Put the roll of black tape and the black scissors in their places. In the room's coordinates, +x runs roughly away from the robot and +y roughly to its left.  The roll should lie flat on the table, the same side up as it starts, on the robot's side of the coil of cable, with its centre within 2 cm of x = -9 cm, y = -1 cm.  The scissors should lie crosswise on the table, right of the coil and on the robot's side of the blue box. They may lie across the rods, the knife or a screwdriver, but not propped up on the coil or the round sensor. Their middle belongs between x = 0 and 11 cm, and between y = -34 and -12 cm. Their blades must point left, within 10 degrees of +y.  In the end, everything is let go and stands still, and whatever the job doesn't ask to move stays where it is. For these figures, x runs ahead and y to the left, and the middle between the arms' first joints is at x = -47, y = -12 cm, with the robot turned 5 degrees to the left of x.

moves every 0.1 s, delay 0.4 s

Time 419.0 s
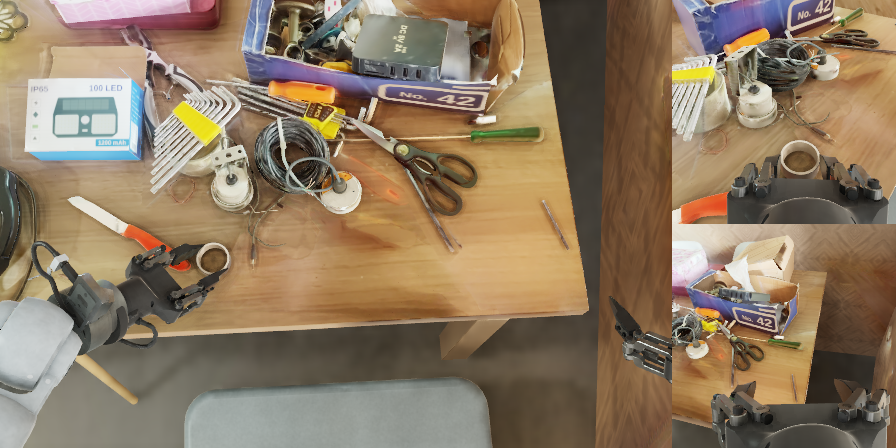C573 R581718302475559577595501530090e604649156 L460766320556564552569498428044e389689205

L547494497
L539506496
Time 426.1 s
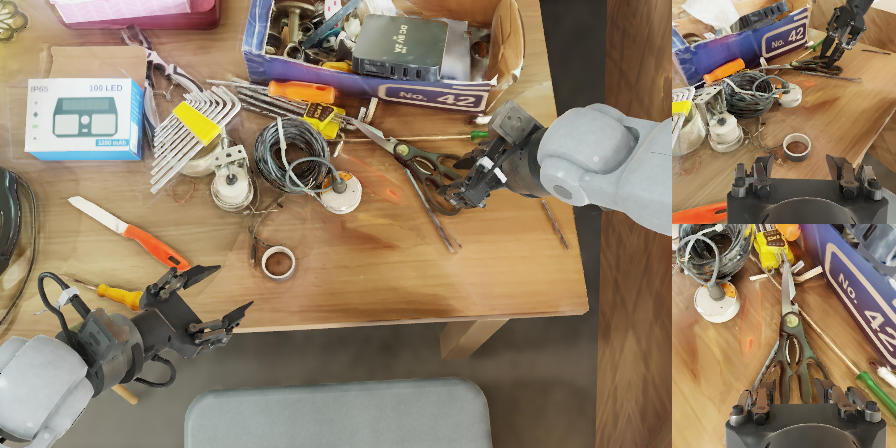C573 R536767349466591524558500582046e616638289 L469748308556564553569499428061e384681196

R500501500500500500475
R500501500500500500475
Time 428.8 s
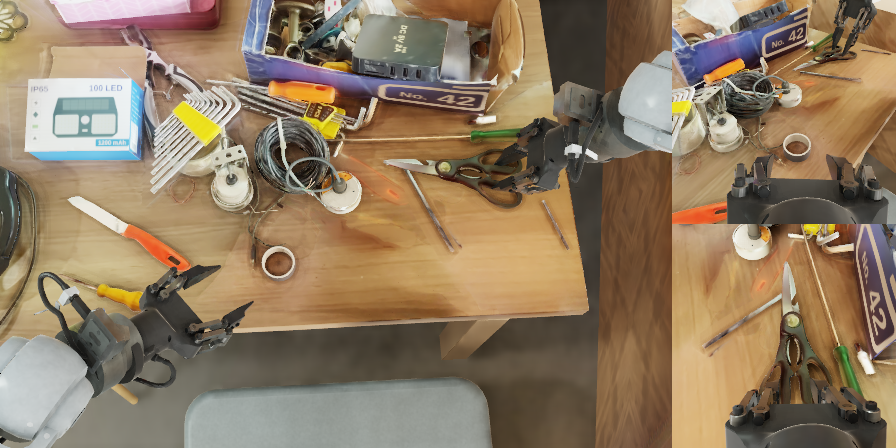C573 R553767351459591507515500599035e615632291 L469748308556564553569499428061e384681196

hold
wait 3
R500500500500500500514
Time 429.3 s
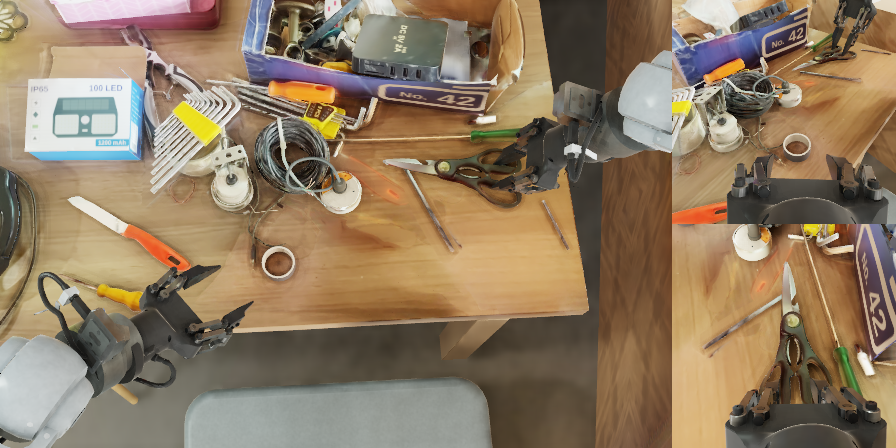C573 R553767351458591507515500599035e615632291 L469748308556564553569499428061e384681196

R500500500500500500510
R500500500500500500507
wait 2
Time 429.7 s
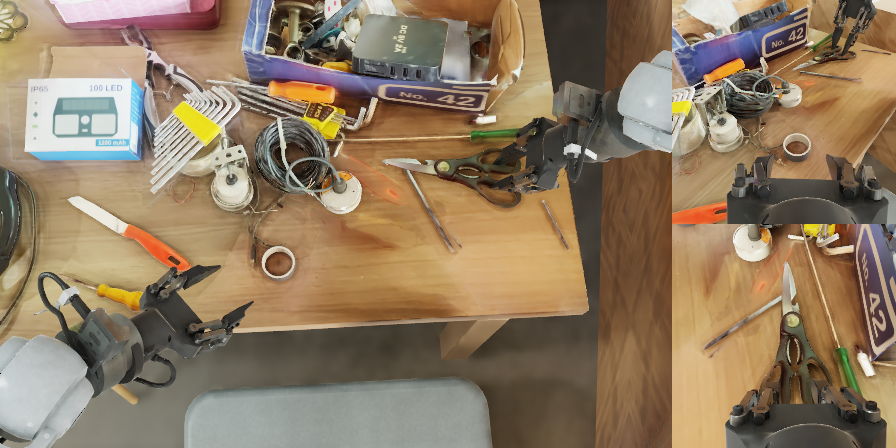C573 R553767351458591507515500599037e615632291 L469748308556564553569499428061e384681196

hold
R504493499
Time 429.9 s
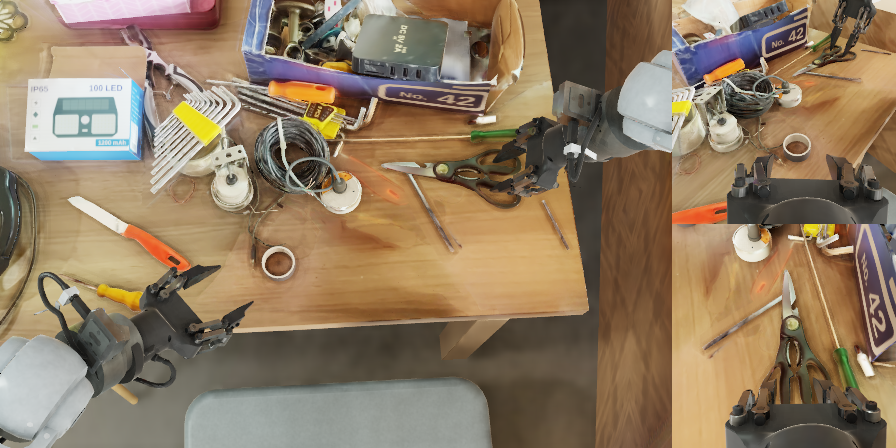C573 R553767351458591507515500599044e615632291 L469748308556564553569499428061e384681196

R507486499
R512475499
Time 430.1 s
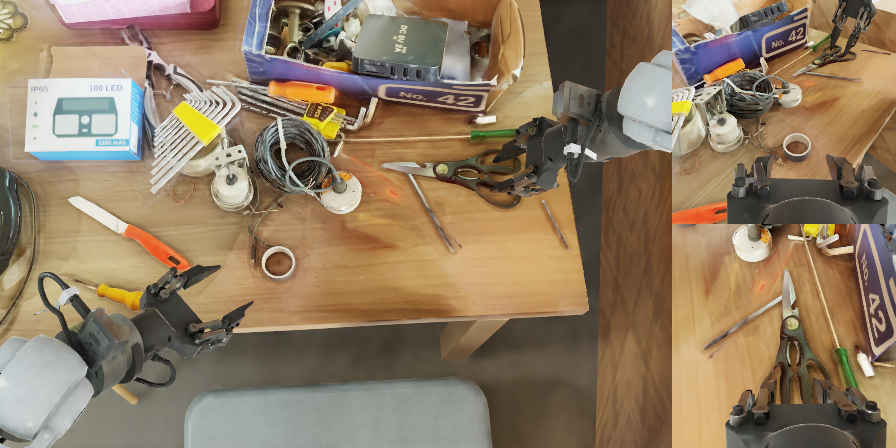C573 R553767351458591507515500599044e615632291 L469748308556564553569499428061e384681196

R515468497
R516462493
R515461489
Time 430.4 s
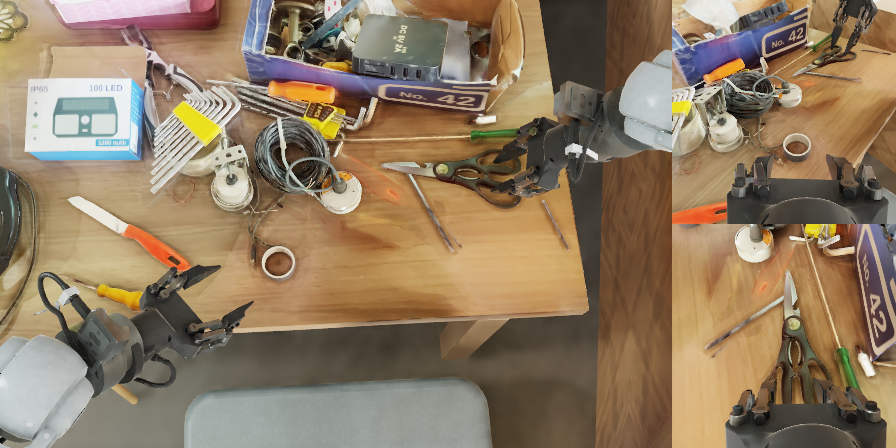C573 R553766350458591506515500599044e616631290 L469748308556564553569499428061e384681196

R511468489
R509475491
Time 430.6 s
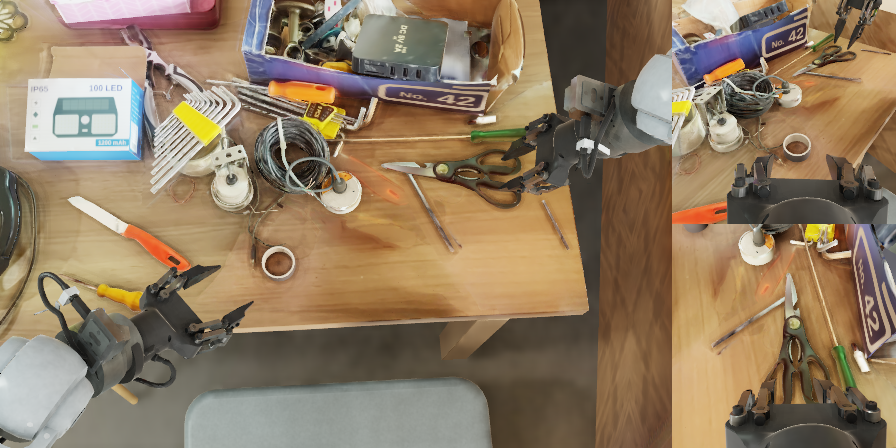C573 R556759349458591506515500599044e619627286 L469748308556564553569499428061e384681196

R505487495
R502495499
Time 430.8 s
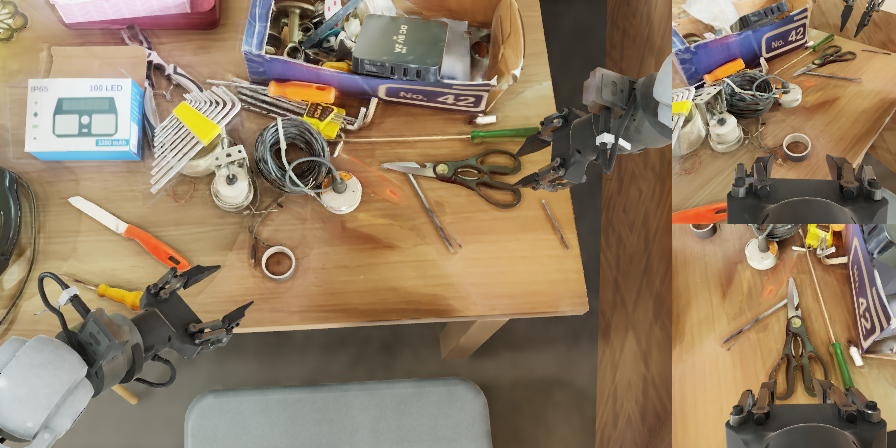C573 R558754348459591506515500599044e622625283 L469748308556564553569499428061e384681196

hold
hold
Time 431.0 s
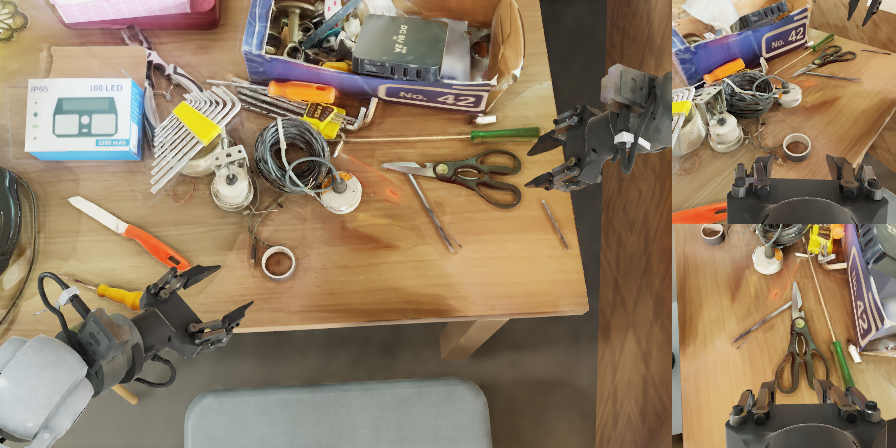C573 R560748346459591506515500599044e625622279 L469748308556564553569499428061e384681196

hold
hold
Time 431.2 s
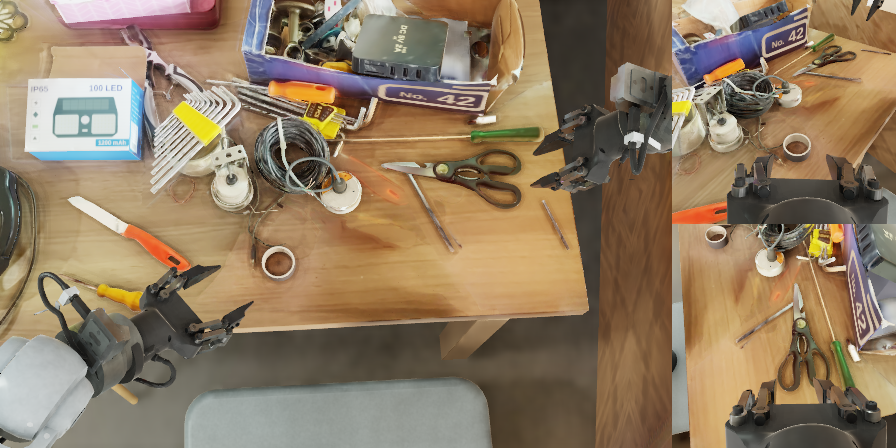C573 R561746345458591507515500599044e627621277 L469748308556564553569499428061e384681196

hold
hold
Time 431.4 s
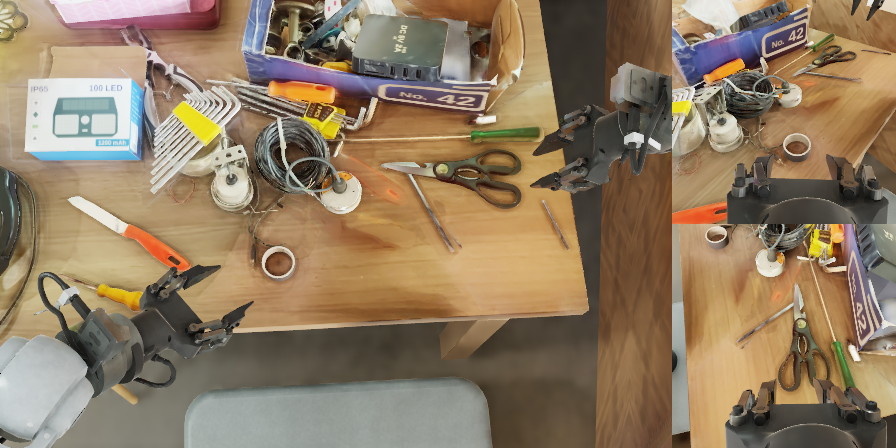C573 R561745345458591507515500599044e627621277 L469748308556564553569499428061e384681196

hold
hold
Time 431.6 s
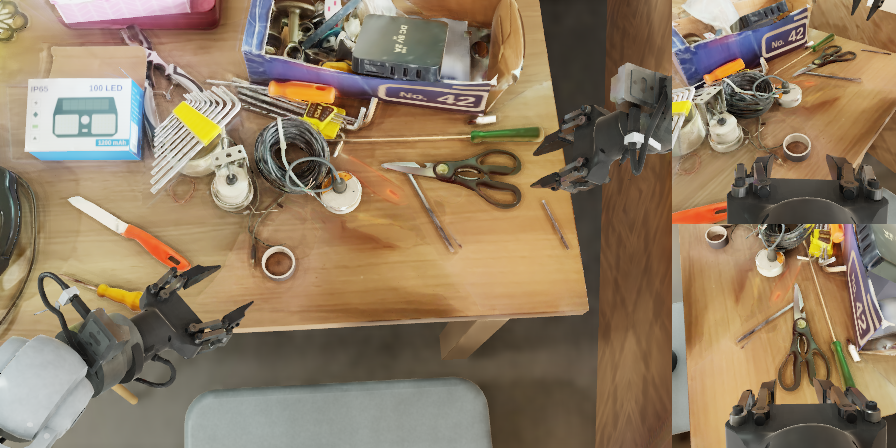C573 R561745345458591507515500599044e627621277 L469748308556564553569499428061e384681196

hold
hold
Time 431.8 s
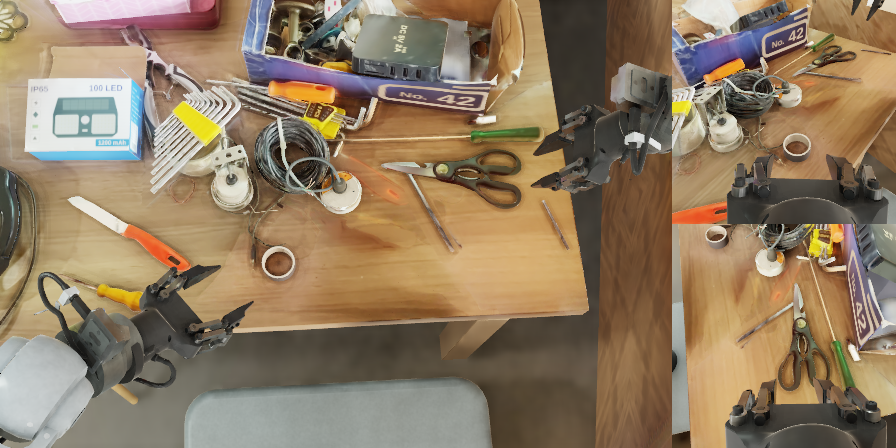C573 R561745345458591507515500599044e627621277 L469748308556564553569499428061e384681196

hold
hold
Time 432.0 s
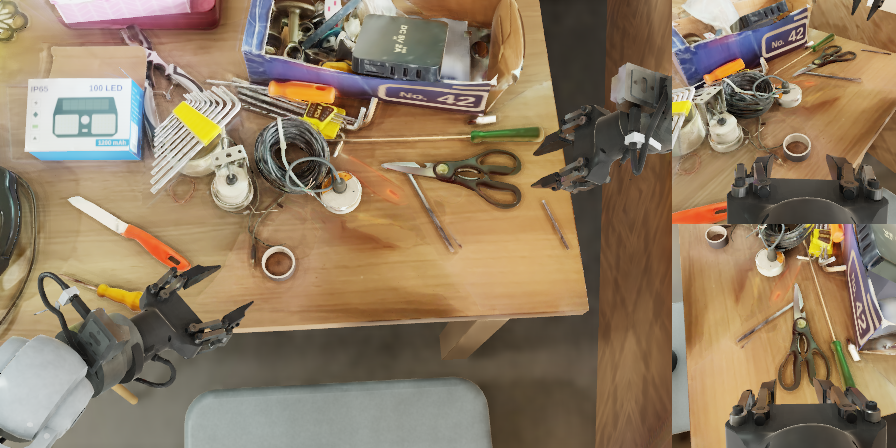C573 R561745345458591507515500599044e627621277 L469748308556564553569499428061e384681196

hold
hold
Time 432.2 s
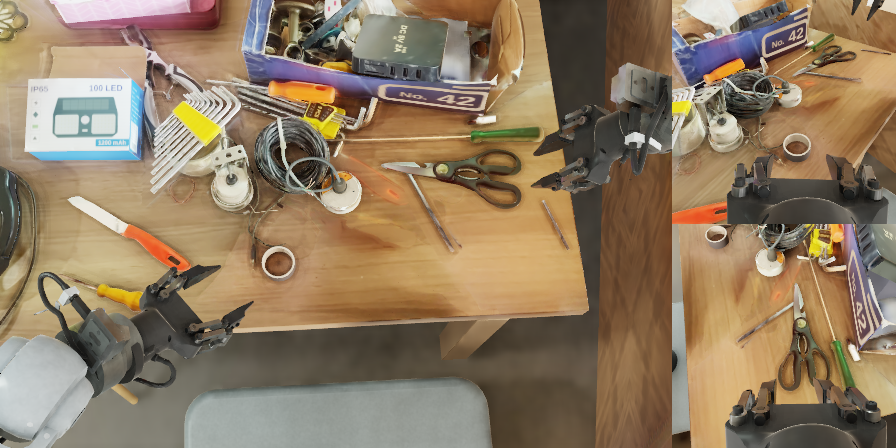C573 R561745345458591507515500599044e627621277 L469748308556564553569499428061e384681196

hold
hold
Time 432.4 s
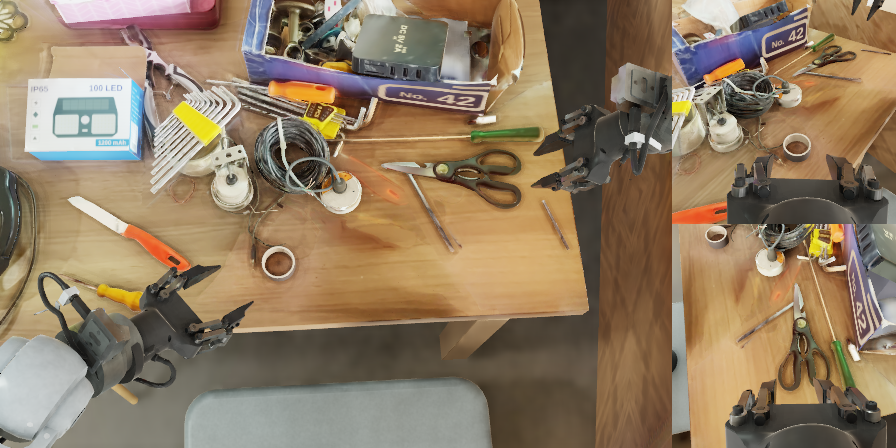C573 R561745345458591507515500599044e627621277 L469748308556564553569499428061e384681196

done
